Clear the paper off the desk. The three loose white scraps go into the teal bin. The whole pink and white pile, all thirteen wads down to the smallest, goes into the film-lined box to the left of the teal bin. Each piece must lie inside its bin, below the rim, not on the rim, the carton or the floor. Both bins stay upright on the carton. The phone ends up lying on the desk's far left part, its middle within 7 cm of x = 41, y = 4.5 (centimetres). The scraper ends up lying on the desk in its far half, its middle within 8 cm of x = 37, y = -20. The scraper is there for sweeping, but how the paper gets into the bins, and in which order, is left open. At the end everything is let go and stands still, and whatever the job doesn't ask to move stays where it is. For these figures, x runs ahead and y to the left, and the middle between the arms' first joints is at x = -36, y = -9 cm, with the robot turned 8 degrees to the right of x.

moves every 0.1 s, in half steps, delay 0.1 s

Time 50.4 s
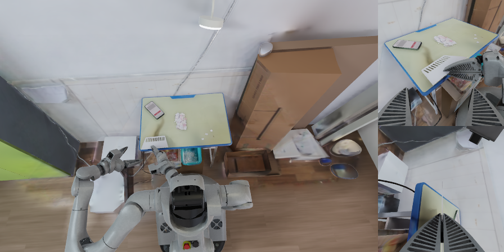C562 R432817379448536578497409540001e548807281 L411798359547567558578500437119e381740226

hold
R509474509489492499499
R516450517479486497499
R525442532476482495499
R522456533473478496499
R524456538472478493499
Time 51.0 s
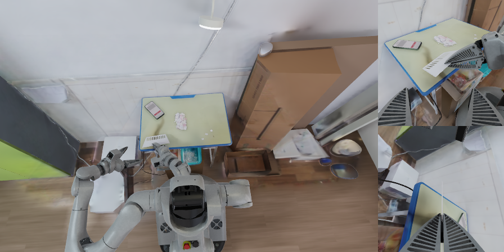C562 R435811382442550564491417556001e549806294 L411798359547567558578500437119e381740226

R526458539471480491499
R527456541471484491499
R536452559475490488499
R546450570474496485499e542370674
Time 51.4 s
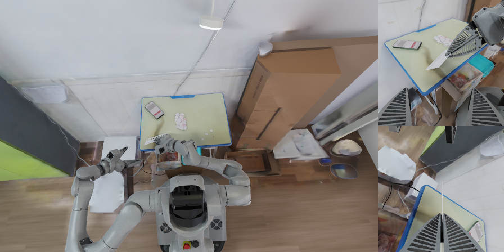C562 R439806385437567540476435572001e554796324 L411798359547567558578500437119e381740226

R546450572471500486499
R546450570473506487499
R545460559470508488499
R552462553470516488499
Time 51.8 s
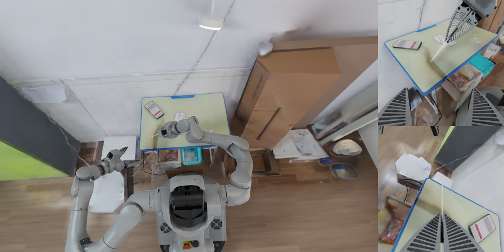C562 R447800394444580521470457585001e558773350 L411798359547567558578500437119e381740226

R558466551472524489499e514404551
R562472542477528493499
R566474542480532495499
R570486529481536498499
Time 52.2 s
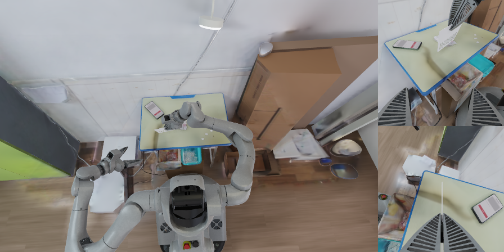C562 R458795401451587512482477596001e561758359 L411798359547567558578500437119e381740226

R573488528486538498499
R577492519487536500499
R545494512496526500499e578378512
R550492521501534498499e578364508
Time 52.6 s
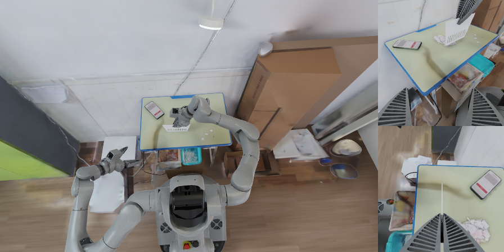C562 R470794404454588510501489599001e568751360 L411798359547567558578500437119e381740226

R538486518504528497499e561378507
R569482523501542498499e571386494
R589480527500550500499e579404482
R578480526500544500499e567424481
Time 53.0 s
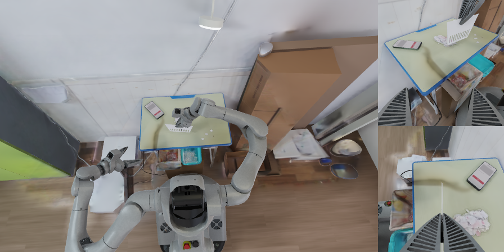C562 R475795404456589514512490599001e576739361 L411798359547567558578500437119e381740226

R589480527500548500499e565450475
R595480529502550501499e563470470
R574488526503536499499e550478473
R571496522504532500500e552478469
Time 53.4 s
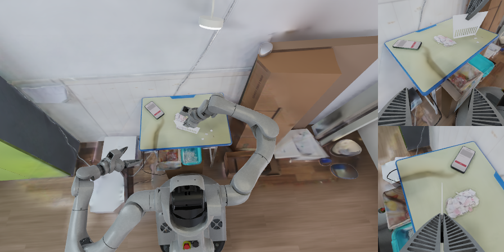C562 R489794407461589524537492593001e586730357 L411798359547567558578500437119e381740226

R570494520506534501500
R553492518504526500499
R552494520504524500499
R563500516504530500500e544478463
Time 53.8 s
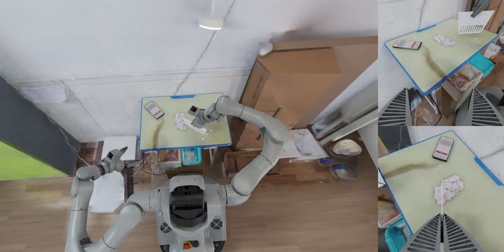C562 R501794409468589532554489583001e595727351 L411798359547567558578500437119e381740226

R557500516504526500499e538478467
R554488526510526498500
R565498522508528497499
R562502518506526496499
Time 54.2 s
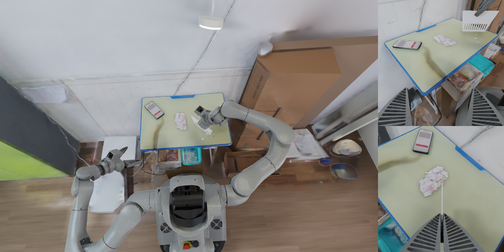C562 R513796411477589540568485572001e601725346 L411798359547567558578500437119e381740226

R563506521506524496500
R567508523507524494499
R571512522507526494499e522488473
R544506514504516497499e514480480
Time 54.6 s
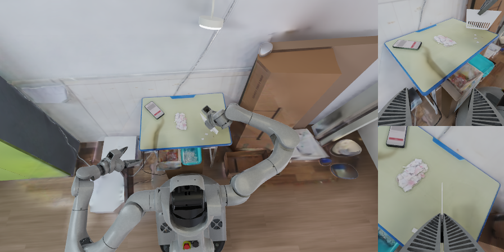C562 R527799414488588546578480559001e605725341 L411798359547567558578500437119e381740226

R536500526508512497499
R547522527507514494500
R549534519505514494499
R526538510504508497500
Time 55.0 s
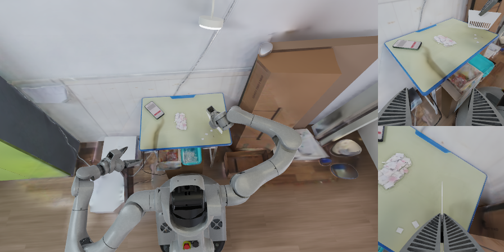C562 R536802418496586550582475551001e608725338 L411798359547567558578500437119e381740226

R509542504e505500494
R499534497e502490496
R489498506
R486498502
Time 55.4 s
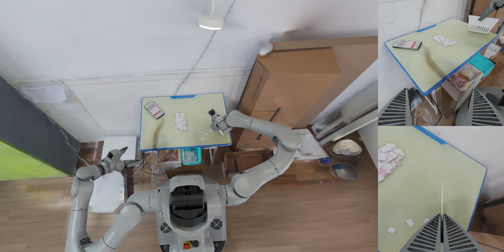C562 R538809418498586551583474549001e608725337 L411798359547567558578500437119e381740226

R487504499
R487508494
R485510491e494478508
R485510491e492472507
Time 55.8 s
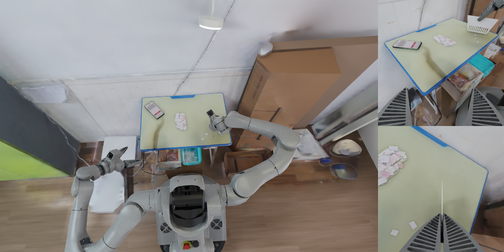C562 R536810418497586552583473549001e608725338 L411798359547567558578500437119e381740226

R500500500
R500500500
R503512495
R503504499
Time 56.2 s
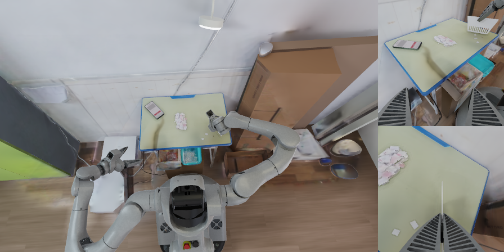C562 R535810417497586551583473549001e608725338 L411798359547567558578500437119e381740226

R502492501
R501484503
R503468504
R502458505e498462499
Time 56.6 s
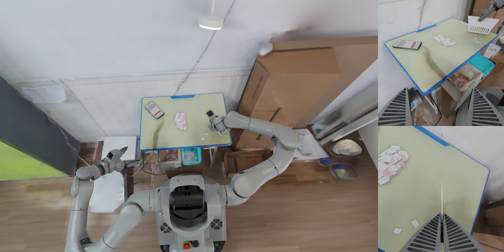C562 R535809416497586551583474549001e608724338 L411798359547567558578500437119e381740226

R503468508e498468499
R499476513
R498492508
R500496504
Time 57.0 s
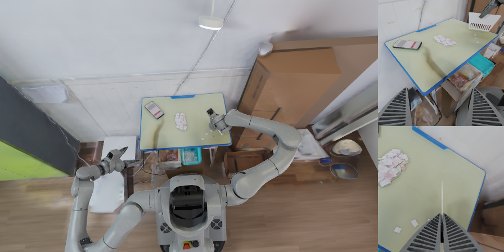C562 R536805417498586551583473549001e608720338 L411798359547567558578500437119e381740226

R500496504
R498496504
R498496504
R499498502
R501498503
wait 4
R508506515501498498499
R518510533500494500499
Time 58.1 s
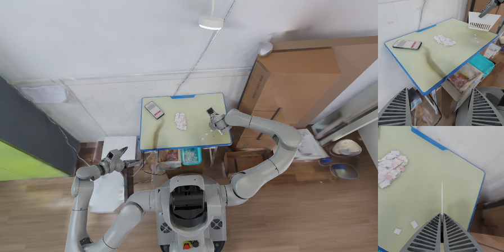C562 R536804418497586552583473548001e608720338 L411798359547567558578500437119e381740226

R516522523
R513530506
R497530492e496496505
R488524488e494488508
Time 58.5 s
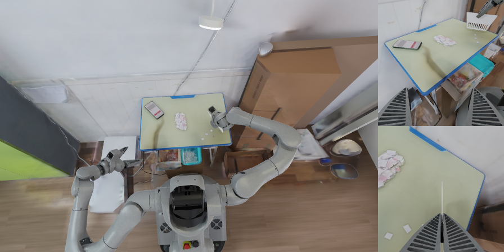C562 R538808421496586551582474550001e608721338 L411798359547567558578500437119e381740226

R478506494
R479506492
R484512488
R486514487
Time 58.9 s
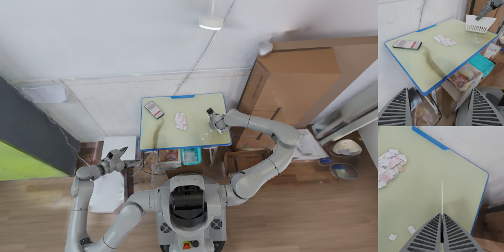C562 R534809421496585552583474550001e607720339 L411798359547567558578500437119e381740226

R480514482e488482512
R473514478e484476515
R456504471
R445506461
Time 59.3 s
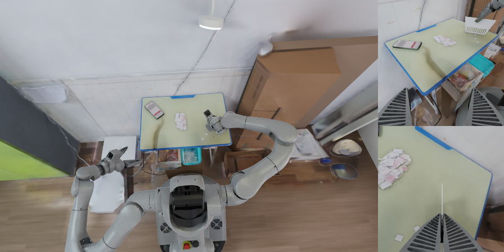C562 R530811418496585552583473549001e604717341 L411798359547567558578500437119e381740226

R444506460
R445506461e465468528
R464506472e472460518
R469506472
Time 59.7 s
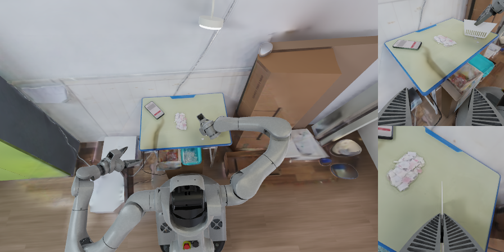C562 R520811412497585552583473549001e599714346 L411798359547567558578500437119e381740226

R467506471
R471506473
R478506476e473460511
R488506483e475452506
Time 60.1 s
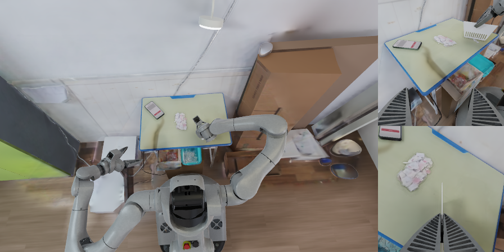C562 R515811408496585552583473549001e595709349 L411798359547567558578500437119e381740226

R485504484
R486506482
R490506484e481464502
R491506482497498501499e478454499
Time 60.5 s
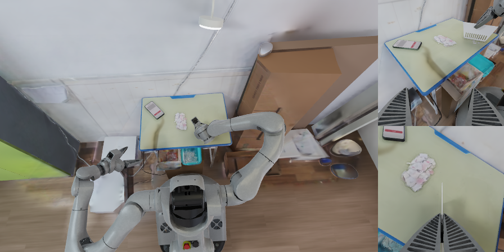C562 R512811407496585552583473550001e591703350 L411798359547567558578500437119e381740226

R490504484
R491506482
R493506486498498499499e476466500
R495506487e472456498
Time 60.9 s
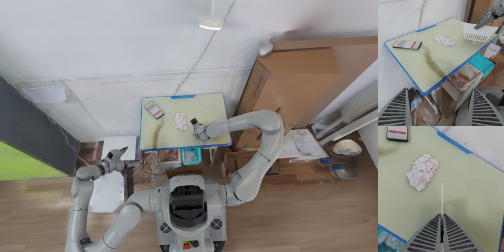C562 R511811405495585552582474550001e588698350 L411798359547567558578500437119e381740226

R498504490
R500506491
R503506493e492488498
R503506493e492488498
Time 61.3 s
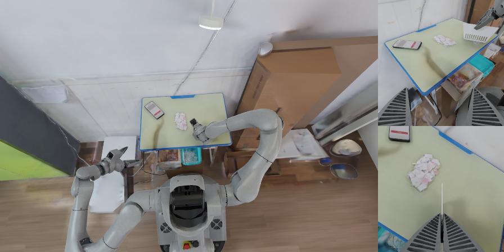C562 R510811404495585552582474551001e586693349 L411798359547567558578500437119e381740226

R503506493
R503506493
R503506495
R503506495
R503506495
R503504495
R503504495
R503506495
R503506495
R503504495
R485506484498492499499
R471508473499484497499
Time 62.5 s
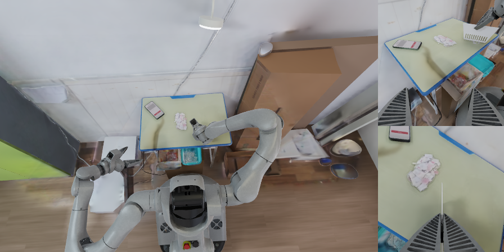C562 R509811404495585552582474551001e584691349 L411798359547567558578500437119e381740226

R456508457498472499499
R454508447498466499499e483472494
R460506439496464498499e487468490
R465506439497462496499
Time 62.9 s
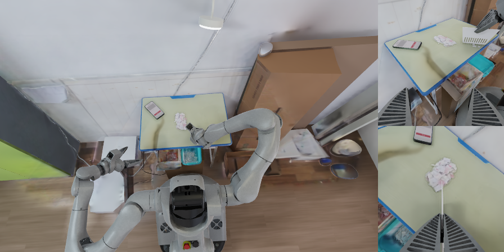C562 R501811397485585550571473566002e583689349 L411798359547567558578500437119e381740226

R473508436497462496499
R475508435499462497499
R481506432498464499499
R485506429496468498499
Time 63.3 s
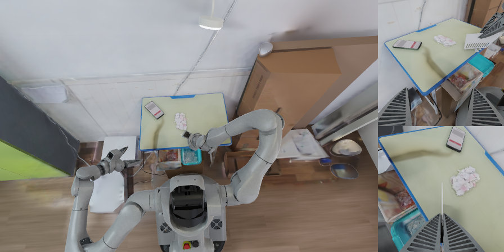C562 R494811386473585545550472582001e583686347 L411798359547567558578500437119e381740226

R493506435496476498499
R497506441499482497499e516510494
R503466470499492497499e523488475
R506424501498500499499
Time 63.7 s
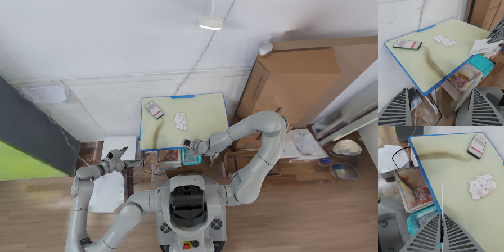C562 R492810374467586540537473589001e586685344 L411798359547567558578500437119e381740226

R508432548502512501499
R512464578504518500499
R513486577503518499499
R513494570500520500499e494514517
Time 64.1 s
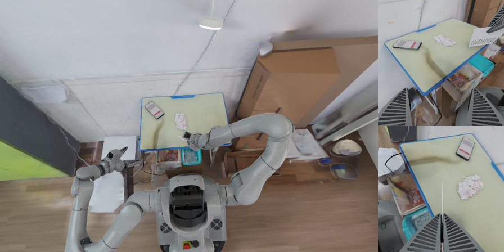C562 R494801383470586542544473586001e588681340 L411798359547567558578500437119e381740226

R515500571500520500499e492520521
R517504572500520500499
R517502572500520500499
R516502574501520498499
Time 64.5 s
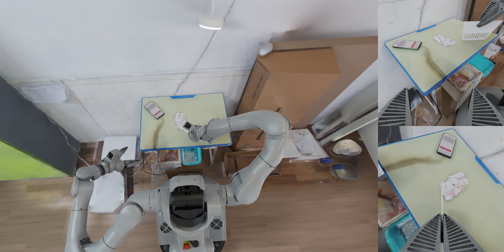C562 R496800397476586546556474579001e586684343 L411798359547567558578500437119e381740226

R516502574501520498499
R515500571501518498499e484520524
R517500572501518498499e484524524
R519504568498520499499
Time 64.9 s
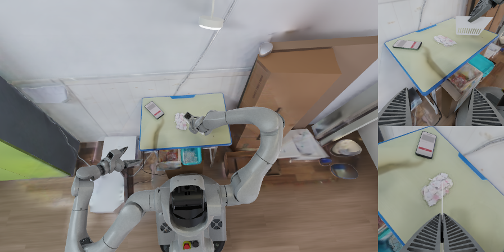C562 R499800412483586549566473570001e582686347 L411798359547567558578500437119e381740226

R517516568500520500499
R516526569501518498499
R510526549500512500499
R508532521e494530517
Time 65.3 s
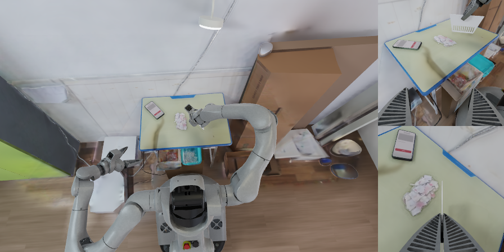C562 R502803425489586550574473561001e578690352 L411798359547567558578500437119e381740226

R504540506
R492532498
R483520494
R479514492
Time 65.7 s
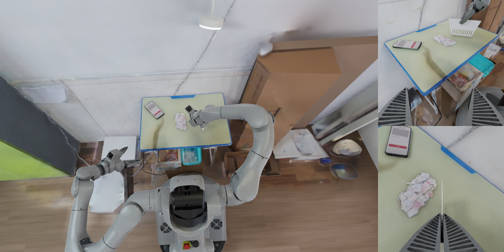C562 R502809426490586550576474560001e577694354 L411798359547567558578500437119e381740226

R480512491
R484508492
R484506492
R474506490
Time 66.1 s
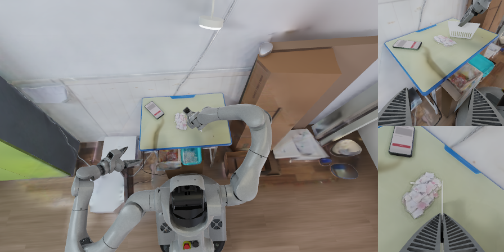C562 R499811424490586550575474560001e575695356 L411798359547567558578500437119e381740226

R463506485
R448506475501498498499
R437506470501496498499
R431506468501488498499
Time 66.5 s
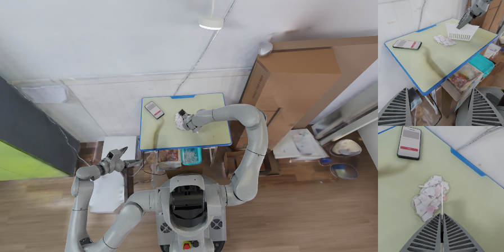C562 R491811421490585551575473560001e569696358 L411798359547567558578500437119e381740226

R434506467501482498499
R436506463501476498499
R436506459499474497499
R438506453499470497499
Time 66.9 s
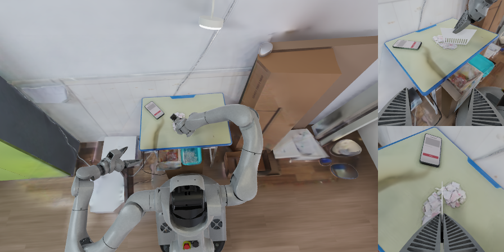C562 R477811414484585550567471569001e562696360 L411798359547567558578500437119e381740226

R442506455498470499499e486512507
R466506469498482499499e495514506
R477508474499486497499
R475506468501482498499
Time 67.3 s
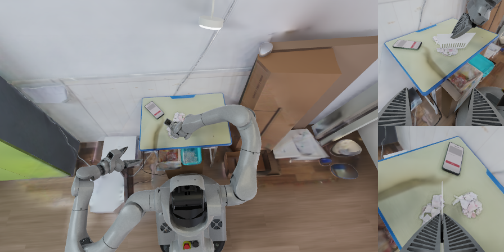C562 R468811408477585547555471579001e559697360 L411798359547567558578500437119e381740226

R474506466500482500499
R479506470498486499499
R486506478498492499499
R491506481498492499499
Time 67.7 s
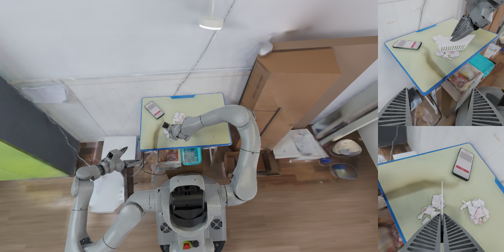C562 R463811404473585546547470583001e558697360 L411798359547567558578500437119e381740226

R491506481498492499499
R492506479498492499499
R492506479498492499499
R494506480496494498499
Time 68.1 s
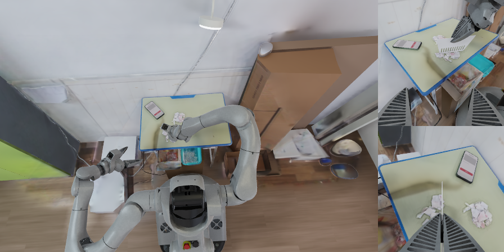C562 R461811402471584545543470585001e558697360 L411798359547567558578500437119e381740226

R494506480496494498499
R495506482499494497499
R496506485499494497499
R500506487e501508503
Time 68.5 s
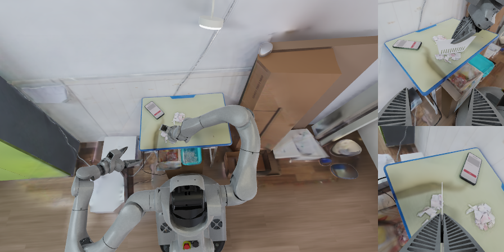C562 R460811400470585544541470586001e558696360 L411798359547567558578500437119e381740226

R501506489e504508502
R503506495
R503506495
R503506495
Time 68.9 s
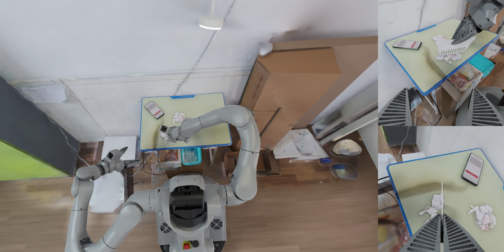C562 R460811399469585543539470587001e558697361 L411798359547567558578500437119e381740226

R503506495
R504506495
R504506495
R503506495
R502506496
R502506496
R502506496
R502504496
R504504497
R502506496
R495506482500494500499
R487508467501488498499
R482508449498480499499
R483508437498472499499
R493508430499470497499
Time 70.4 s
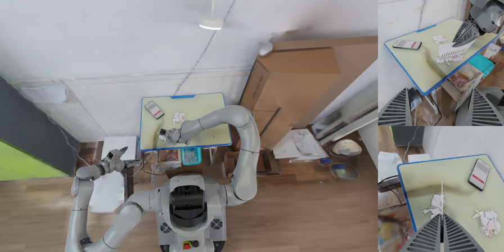C562 R457811393465584541530468590002e558697361 L411798359547567558578500437119e381740226

R498508428499472497499
R505508429499476497499e520508500
R506508430499482497499e519512502
R510508441499490497499
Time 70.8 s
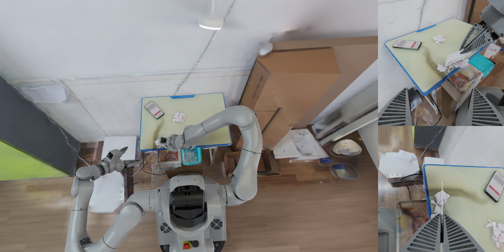C562 R455812381459584535513467593001e561697360 L411798359547567558578500437119e381740226

R511508448
R510508465
R505496480
R506484487
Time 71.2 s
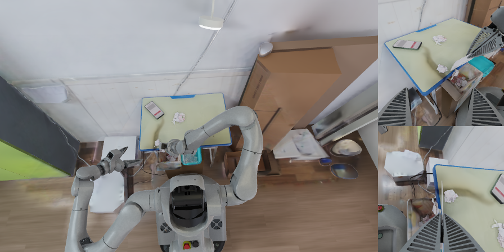C562 R456812374458584535510467594001e561697360 L411798359547567558578500437119e381740226

R503466493
R499450502
R499466506e511488494
R501486507e507502499
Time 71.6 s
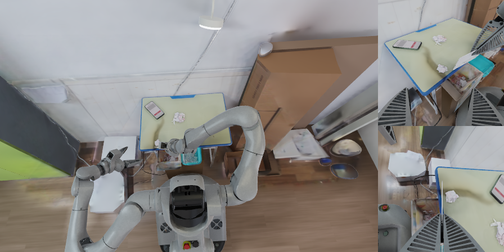C562 R457806372459585533510468594001e562693358 L411798359547567558578500437119e381740226

R503498504
R498498504
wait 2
R484480510494510504499
R471462519487520505499
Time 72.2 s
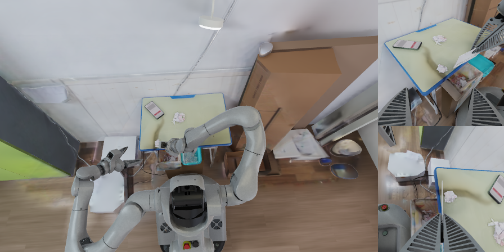C562 R457805372459585533511469594001e563693358 L411798359547567558578500437119e381740226

R462470529482528505499
R460486534480530506499
R459494531479530508499
R460498528476530509499
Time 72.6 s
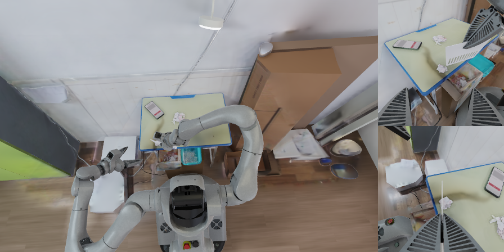C562 R450800378461587529531482593001e558693359 L411798359547567558578500437119e381740226

R463500527478530509499e480534515
R466500526480530510499e486536516
R471506524479530512499
R468502525480530515499
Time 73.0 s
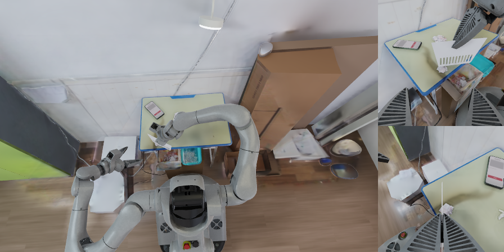C562 R443799383461589524551499586001e554698361 L411798359547567558578500437119e381740226

R470502526480532515499
R473502525482532516499
R476504522483532516499
R479504521483532518499
